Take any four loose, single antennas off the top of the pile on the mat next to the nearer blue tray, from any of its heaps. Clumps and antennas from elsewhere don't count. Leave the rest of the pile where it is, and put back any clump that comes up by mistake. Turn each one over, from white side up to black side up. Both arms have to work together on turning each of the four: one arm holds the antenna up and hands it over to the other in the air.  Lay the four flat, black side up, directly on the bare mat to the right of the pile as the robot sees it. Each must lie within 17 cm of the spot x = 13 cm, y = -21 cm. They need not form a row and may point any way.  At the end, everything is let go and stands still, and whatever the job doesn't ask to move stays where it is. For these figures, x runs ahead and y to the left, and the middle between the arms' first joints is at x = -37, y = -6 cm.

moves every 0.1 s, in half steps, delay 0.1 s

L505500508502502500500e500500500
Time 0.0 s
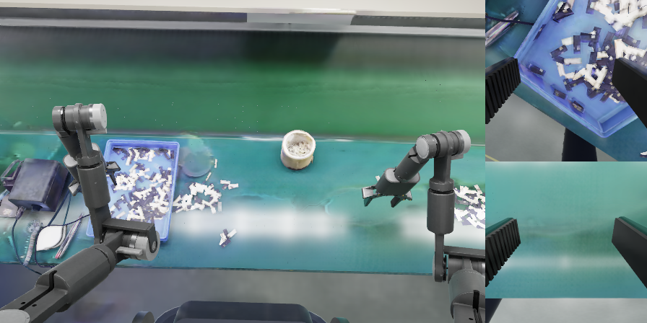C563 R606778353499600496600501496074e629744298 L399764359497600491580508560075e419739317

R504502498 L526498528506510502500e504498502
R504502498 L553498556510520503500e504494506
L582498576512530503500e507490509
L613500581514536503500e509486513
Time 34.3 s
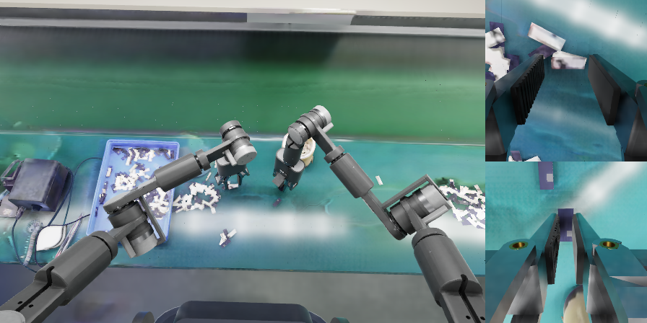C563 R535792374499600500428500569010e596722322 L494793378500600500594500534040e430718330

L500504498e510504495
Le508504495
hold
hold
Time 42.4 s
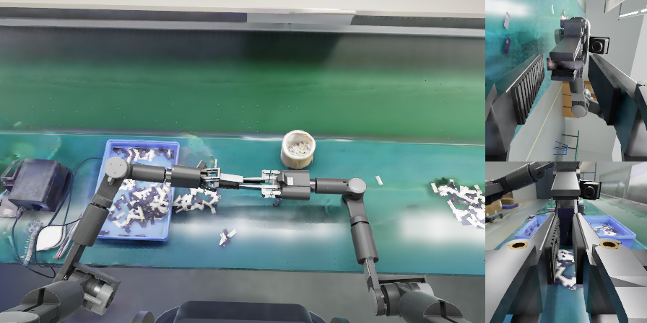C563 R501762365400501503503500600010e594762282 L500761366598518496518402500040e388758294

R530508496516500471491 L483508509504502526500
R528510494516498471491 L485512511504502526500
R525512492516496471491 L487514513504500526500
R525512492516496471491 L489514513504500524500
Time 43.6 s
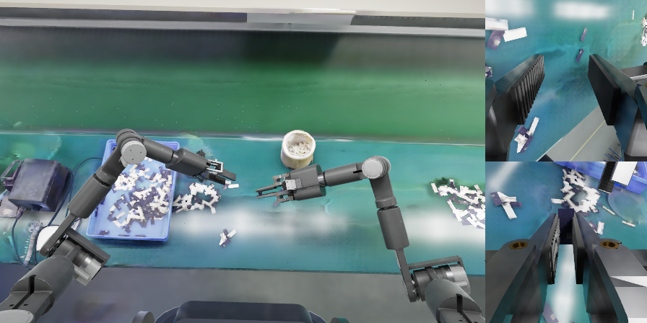C563 R515771359419559502484474595010e613755290 L492772373574568497567426495040e385743314

R519514492512490473491 L499516512502502524500
R519514490512488473491 L497516512502502526500
R519514492510488471491 L499514514504502526500
R517514493510488471491 L499514514502502524500
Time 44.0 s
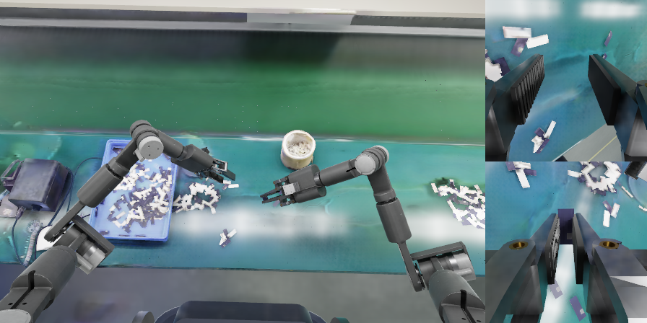C563 R519774357433574501471472591010e615750296 L491776375560580498580440494040e389736321

R517514493510488471491 L499514512502502524500
R517514491508488471491 L499516512502502524500
R515514491508486473491 L501516510502502524500
R513514491508486473491 L499516512502502526500
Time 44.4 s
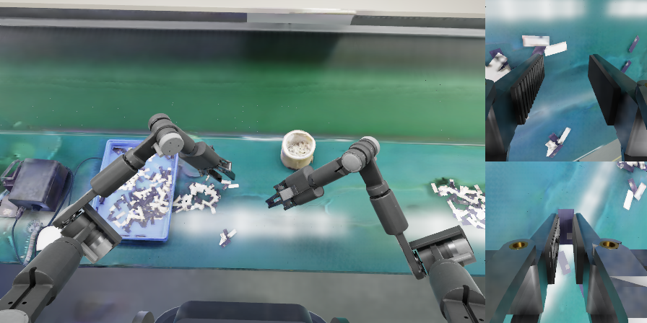C563 R523779355450587501457474586010e614744303 L490780378544590498589456492040e396729327

R513516491506486471491 L501516512502502526500
R513516491506486471491 L501516510502502524500
R506506496503490484491 L502508506501502514500
R504506496503490486491 L502508504501502512500
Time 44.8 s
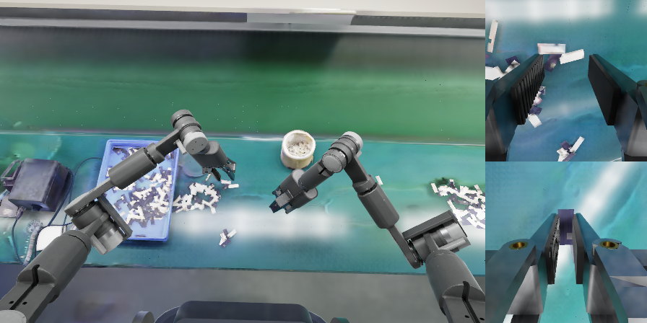C563 R526782353468595501444481581010e610739309 L490784380528596498595472491040e405723331

R510514495503490482491 L498512506501500518500
R506510496503492484491 L500510504501500516500
R504510496501492484491 L504508504501502514500e542492501
R506512496501490484491e482478520 L500512504501502514500e544494498
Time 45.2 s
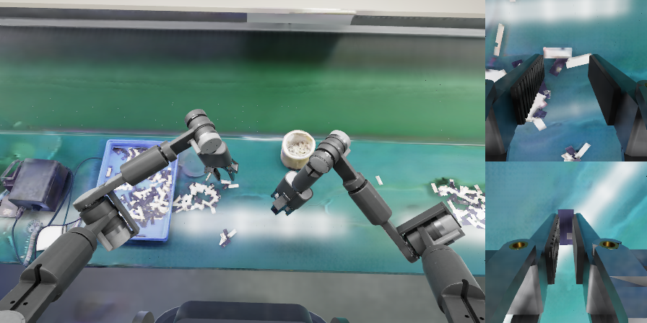C563 R528785352479598500438486577010e607736312 L489786381517598499598483490040e412719333

R504512496501490484491e483478517 L506512500501502512500
R504508498501494488491 L502508502501500510500
R500506498501494490491 L502506502501500510500
R502508498501494488491 L500506502501500510500
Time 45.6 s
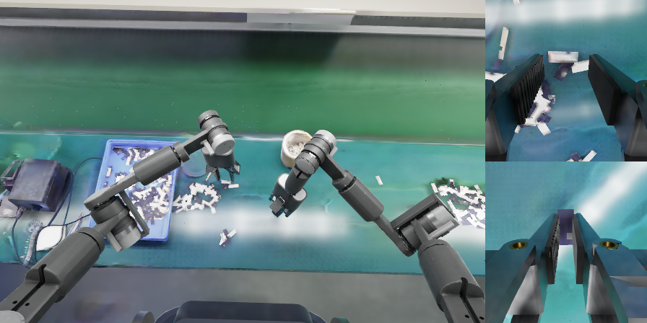C563 R529787351489599500432493573010e603733315 L489788382509600499599491489040e419717333

R502510498499494488491 L502506500499500510500
R500508500499494490491 L502508500499500510500
R500506500499494492491 L502506500501502508500e530500494
R500504498500496494491 L500504502e521506492
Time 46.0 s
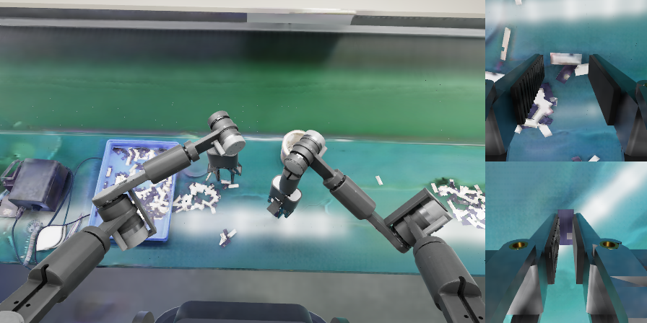C563 R530789351497600499429498570010e600731316 L489790382501600500599499489040e424715333

R498506500 L504506498
R498506500 L502506498
R500506500 L500506498
R500506500 L500506500
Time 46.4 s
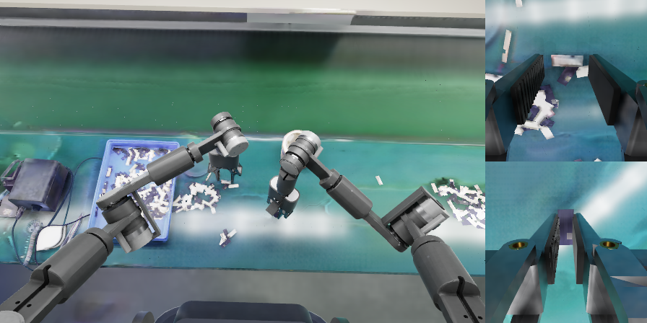C563 R530790350499600499428500569010e598731317 L489791382500600500599500488040e426716332

R500504500 L500506500
R500504500 L500504500
R500506500 L500504500
R502504500
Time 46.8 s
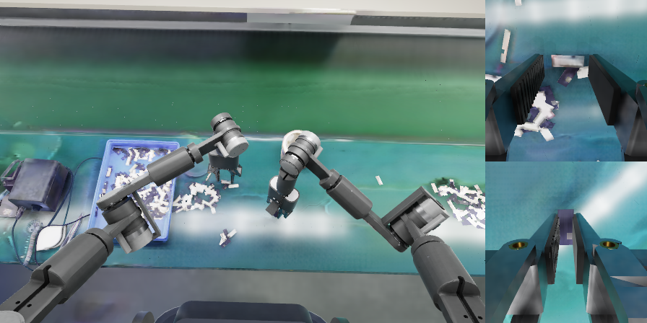C563 R530791351499600499428500569010e598731317 L489792382500600500599500489040e426716332

R502504500 L500504500
R500504500 L500506500
R500506500 L500506498
R500506500 L500506500
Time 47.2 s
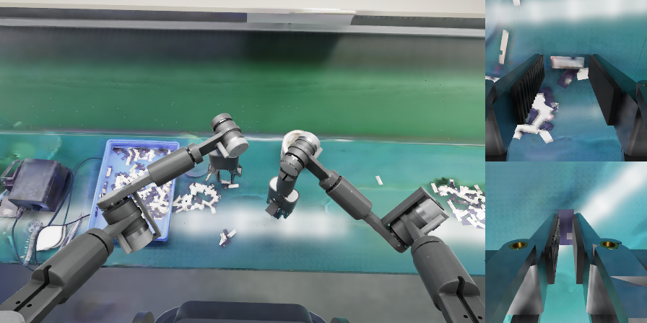C563 R530791351499600499428500569010e598731316 L489792382500600499599500489040e426716332

R500506500 L500506500
R500504500 L500504500
hold
Le508506495
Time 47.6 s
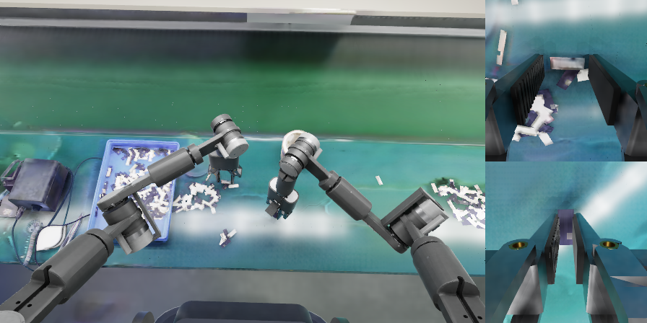C563 R530792351499600499428500569010e598731316 L489793382500600499599500489040e426717331

Le508506495
hold
hold
hold
